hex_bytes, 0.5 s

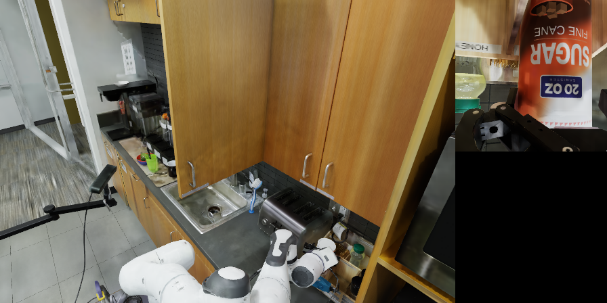R 430 937 851, 53 42 74, -82 1 58, 87. Camera 1096, 0 46 89, 100 0 0

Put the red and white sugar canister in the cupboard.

7FF7FF7FE80680080996B
